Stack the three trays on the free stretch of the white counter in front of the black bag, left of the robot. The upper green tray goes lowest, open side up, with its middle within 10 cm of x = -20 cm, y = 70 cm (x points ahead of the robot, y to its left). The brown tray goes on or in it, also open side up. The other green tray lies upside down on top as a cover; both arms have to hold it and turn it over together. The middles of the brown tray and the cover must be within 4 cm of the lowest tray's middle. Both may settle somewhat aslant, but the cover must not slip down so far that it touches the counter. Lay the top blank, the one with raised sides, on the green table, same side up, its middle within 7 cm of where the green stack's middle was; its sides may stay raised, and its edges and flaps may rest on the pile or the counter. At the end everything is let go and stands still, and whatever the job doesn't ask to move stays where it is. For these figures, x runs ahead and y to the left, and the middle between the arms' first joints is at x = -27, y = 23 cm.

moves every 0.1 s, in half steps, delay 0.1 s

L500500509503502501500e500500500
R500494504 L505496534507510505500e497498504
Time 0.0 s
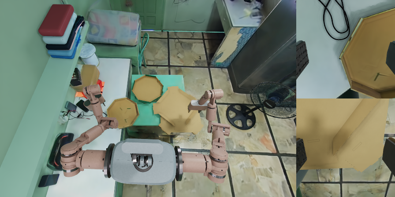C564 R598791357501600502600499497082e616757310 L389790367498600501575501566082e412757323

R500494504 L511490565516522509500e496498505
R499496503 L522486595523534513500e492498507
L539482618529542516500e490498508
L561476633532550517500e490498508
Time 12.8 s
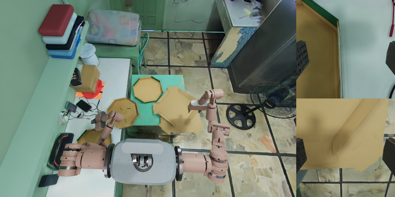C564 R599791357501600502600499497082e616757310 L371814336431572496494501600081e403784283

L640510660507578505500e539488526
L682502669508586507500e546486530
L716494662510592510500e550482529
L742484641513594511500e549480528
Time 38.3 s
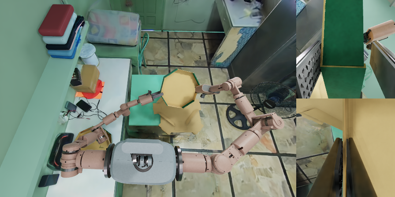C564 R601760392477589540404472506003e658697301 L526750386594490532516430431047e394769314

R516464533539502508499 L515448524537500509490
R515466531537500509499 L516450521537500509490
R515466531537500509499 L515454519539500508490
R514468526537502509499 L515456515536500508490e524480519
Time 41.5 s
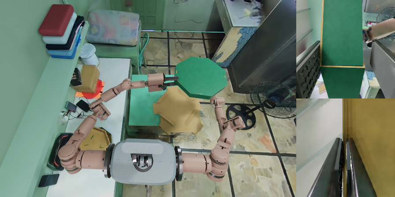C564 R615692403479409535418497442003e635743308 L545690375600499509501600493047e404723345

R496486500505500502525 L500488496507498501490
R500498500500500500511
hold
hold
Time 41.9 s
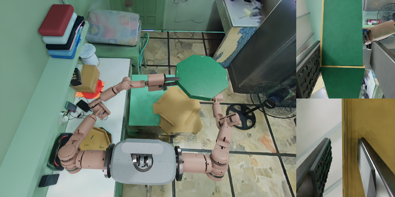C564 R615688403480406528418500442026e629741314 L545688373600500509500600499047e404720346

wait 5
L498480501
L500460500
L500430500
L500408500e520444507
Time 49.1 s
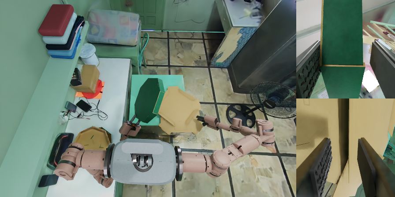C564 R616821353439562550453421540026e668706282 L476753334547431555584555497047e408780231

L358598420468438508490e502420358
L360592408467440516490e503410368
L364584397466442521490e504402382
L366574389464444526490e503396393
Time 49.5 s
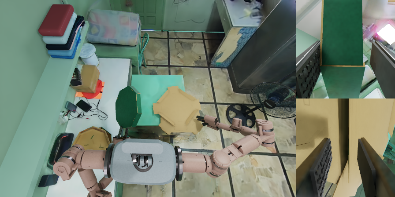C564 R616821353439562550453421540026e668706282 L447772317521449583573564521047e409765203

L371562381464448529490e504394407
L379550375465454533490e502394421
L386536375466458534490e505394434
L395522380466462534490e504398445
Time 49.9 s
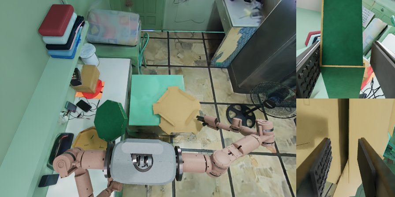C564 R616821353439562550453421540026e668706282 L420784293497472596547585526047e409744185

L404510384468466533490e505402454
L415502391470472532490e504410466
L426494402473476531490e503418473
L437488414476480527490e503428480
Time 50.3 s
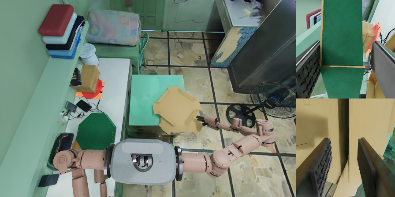C564 R616821353439562550453421540026e668706282 L402785271479490597519597514047e410725177

L449486428479484523490e503438485
L460488444483488519490e501452490
L471490459489492513490e502466495
L483492477495496507490e501482497
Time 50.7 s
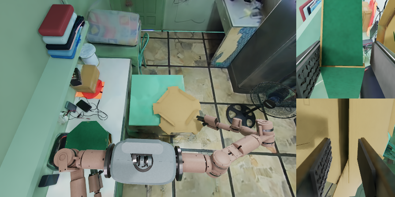C564 R616821353439562550453421540026e668706282 L392783257470499595502600501047e411714174

L495496491e502492499
hold
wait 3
L499512498
L499524498
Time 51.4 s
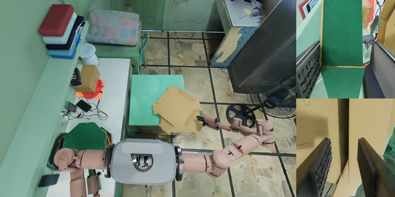C564 R616821353439562550453421540026e668706282 L390782255468500595500600500047e410713174

L500528500e463532500
L500530500e452534499
L500530500
L500530500
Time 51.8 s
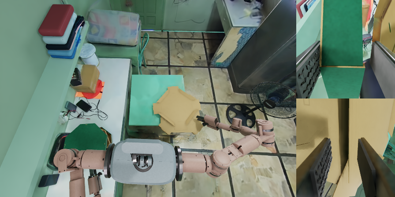C564 R616821353439562550453421540026e668706282 L390788254467500595499600499047e405719174

L500528500e464536506
L500528500e455538506
L503518501
L500518500
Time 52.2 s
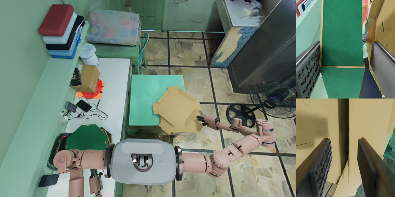C564 R616821353439562550453421540026e668706282 L389793254467500595499600500047e400725175

L499526498
L500530500e473536513
L500528500e468538513
L503528501
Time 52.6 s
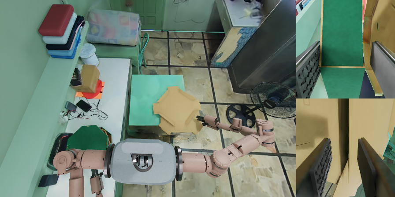C564 R616821353439562550453421540026e668706282 L389798253467500594499600499047e397731177

L500530500
L500530500
L500530500
L500518500e482524512
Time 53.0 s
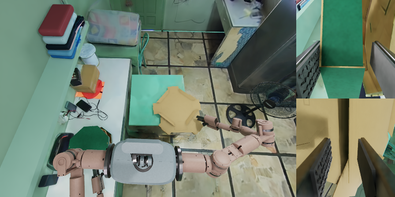C564 R616821353439562550453421540026e668706282 L390805253468500595499600499047e396738180

L500518500e479524512
L500524500
L501516502
L501508502
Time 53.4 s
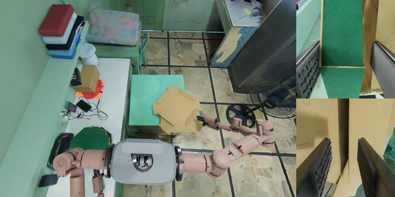C564 R616821353439562550453421540026e668706282 L389809253468500595499600499047e394743183

L500508500
L500506500500500500519e488510507
L500502500500500500519e486506503
L501500502499500498509
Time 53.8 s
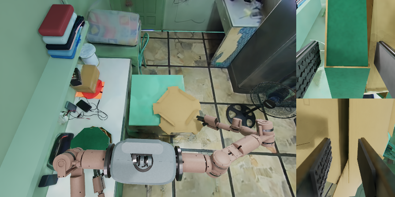C564 R616821353439562550453421540026e668706282 L389810253467500594499600500060e393744184

hold
hold
hold
L503502489
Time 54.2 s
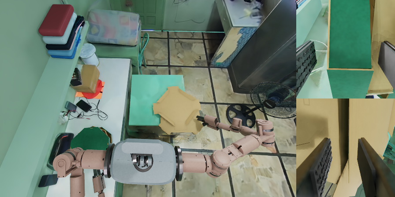C564 R616821353439562550453421540026e668706282 L390810253467500594500600500065e393745184

L508502477
L510500472
L511500474
L510500476
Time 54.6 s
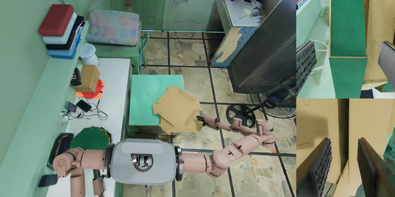C564 R616821353439562550453421540026e668706282 L391810248468501595499600499065e394745184

L509500479e498514508
L507500487e491514509
L511470474
L517440452
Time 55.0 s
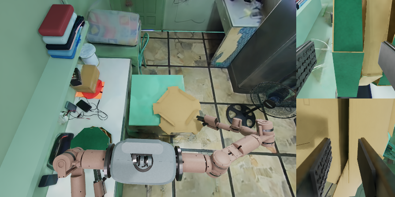C564 R616821353439562550453421540026e668706282 L393809244467500594500600499065e394746185

L512458464
L502488487
hold
hold
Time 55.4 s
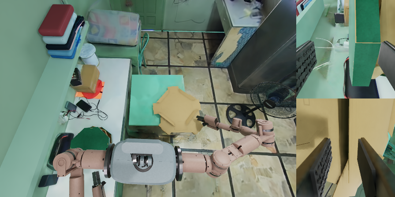C564 R616821353439562550453421540026e668706282 L394802239468501595499600499065e394741182

R490504508500500500494
R483510514500500500494
R478512514
R476512515500498500500
R476514515
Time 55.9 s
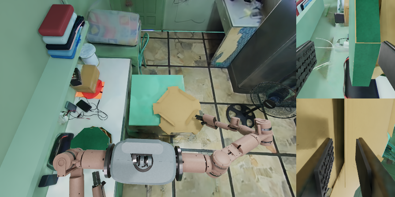C564 R613822356439562550452421539022e667707284 L394802239468501595499600499065e394741182

R477514517
R479514516498498501500
R482512512
R480510513
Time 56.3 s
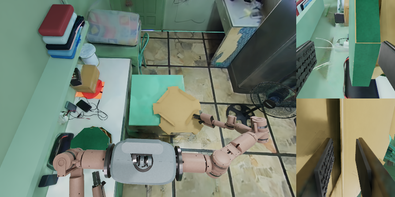C564 R609825359438562549452421539022e665710288 L394802239468501595499600499065e394741182

R478510514
R477510517
R485506510
R495502503500498500479
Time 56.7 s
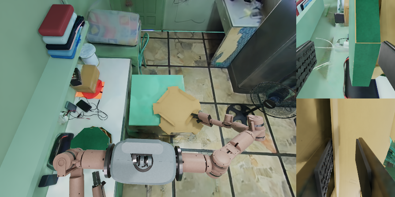C564 R605827362438562549452421539022e663712291 L394802239468501595499600499065e394741182

R500500500500498500479
hold
hold
hold
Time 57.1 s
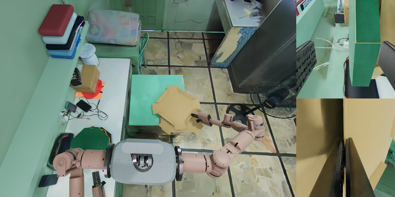C564 R605827362438562549452421539001e663712292 L394802239468501595499600499065e394741182

hold
R498488501505500504500
R496478502508500510500
R496456502515502519500
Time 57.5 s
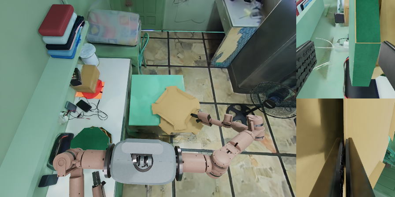C564 R604825362436559549453420536001e663713291 L394802239467501595499600499065e394741182

R497438504521502525500
R499436503520502528500
R499436503521500530500
R496434502521500530500
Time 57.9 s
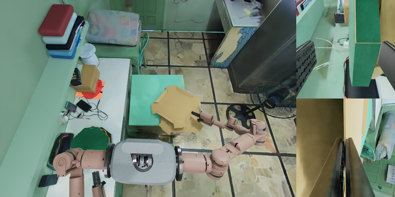C564 R602813364427539556469408524001e665717285 L394802239467501595499600499065e394741182

R496436502522502527500
R497434504522502527500
R496434502521500530500
R495434503521500530500
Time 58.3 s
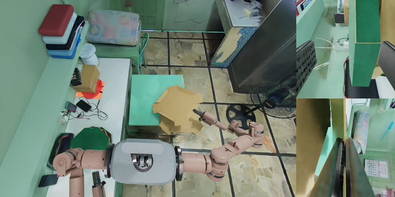C564 R602798364422514561488401508001e664724282 L394802239467501595499600499065e394741182

R493434504523500529500
R496462502513500516500
R497492499
hold
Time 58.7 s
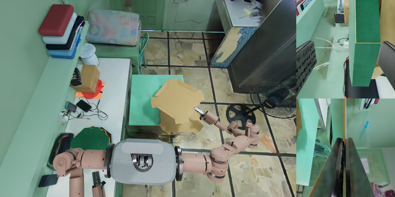C564 R601788365421495562503400496001e662729282 L394802239467501595499600499065e394741182

hold
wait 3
R487506509e494508506
R449518537506504499500e476532518
R400530571513508499500e452564533
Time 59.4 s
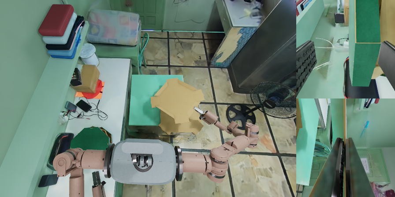C564 R599789367422495562502400495001e660732284 L394802239467501595499600499065e394741182

R350538593514510501500e423594542
R316540605515516503500e394610544
R295534608512522505500e368618538
R285530602504526507500e348618526
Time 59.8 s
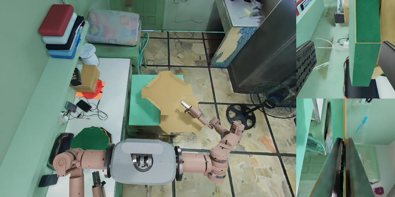C564 R570797387429489570500401484001e643749291 L394802239467501595499600499065e394741182

R291522589498526508500e336606512
R311520572490526510500e334588500
R337520555484526509500e343568488
R364518536482520508500e363548484
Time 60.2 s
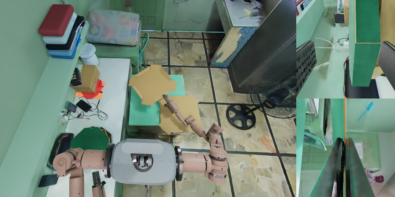C564 R531802406444488582500401486001e613769293 L394802239467501595499600499065e394741182

R400514521483514507500e395530483
R440510510489508504500e436514487
R474504503495504503500e475506496
R496500500
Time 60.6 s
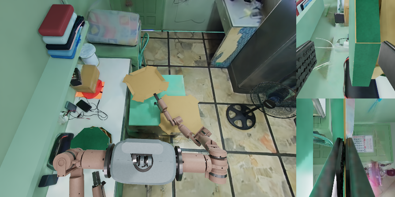C564 R512805409452495588502400495001e594775291 L394802239467501595499600499065e394741182

hold
hold
hold
R500512500490500494500
R501526497480500488500
